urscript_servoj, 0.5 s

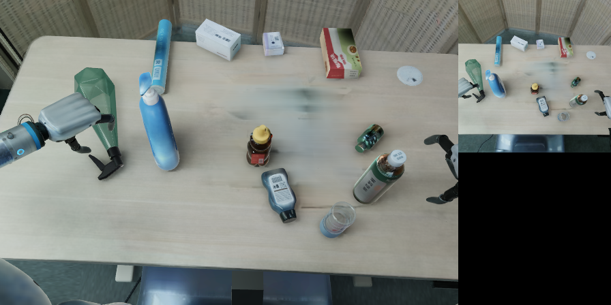R joints 8 -67 3 -99 -81 76 -17, 339 -358 195, 26 62 -74, 93 6 37, 102, tips -50 64 131, -57 155 130, -60 81 85, -71 68 75, -75 71 47. L joints -34 -80 13 -37 106 79 -29, 396 346 143, 4 -25 -97, 77 -62 18, 57, tips -10 84 127, 3 134 140, 8 93 80, 28 73 79, 50 83 86. Camera 13 23 848, 46 3 -89, 7 -100 0
servoj([0.1476, -1.1626, 0.0583, -1.7220, -1.4161, 1.3281, -0.2920]) # right
rq_move(0) # right
set_thumb([-0.050, 0.064, 0.131]) # right
set_index([-0.057, 0.155, 0.130]) # right
set_middle([-0.060, 0.081, 0.085]) # right
set_ring([-0.071, 0.068, 0.075]) # right
set_little([-0.075, 0.071, 0.047]) # right
servoj([-0.6011, -1.3893, 0.2197, -0.6482, 1.8475, 1.3799, -0.5053]) # left
rq_move(109) # left
set_thumb([-0.010, 0.084, 0.127]) # left
set_index([0.003, 0.134, 0.140]) # left
set_middle([0.008, 0.093, 0.080]) # left
set_ring([0.028, 0.073, 0.079]) # left
set_little([0.050, 0.083, 0.086]) # left

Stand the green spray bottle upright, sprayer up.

servoj([-0.6483, -1.3020, 0.2180, -0.9215, 1.8534, 1.2291, 0.0100]) # left
rq_move(89) # left
set_thumb([-0.010, 0.084, 0.126]) # left
set_index([0.003, 0.133, 0.140]) # left
